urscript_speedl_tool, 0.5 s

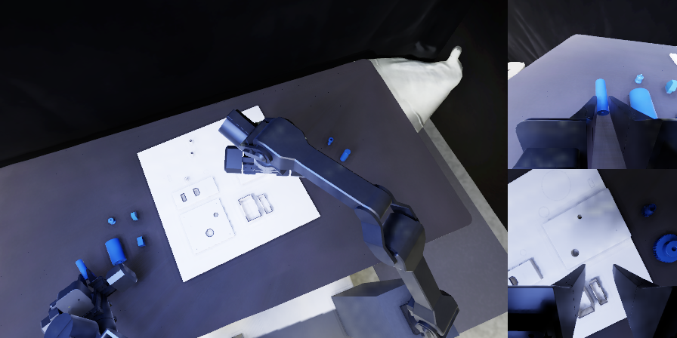R 29 694 298, 1 96 27, 100 0 -5, 33. L -384 739 42, -56 44 70, 78 0 63, 11. Camera 799, 0 92 39, 100 0 0

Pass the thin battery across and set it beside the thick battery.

speedl(in_tool([0.000, 0.000, 0.000, 0.00, 0.00, 0.00]), a=5) # right
rq_move(154) # right
speedl(in_tool([-0.031, 0.000, 0.016, 0.01, -0.02, -0.01]), a=5) # left
rq_move(235) # left
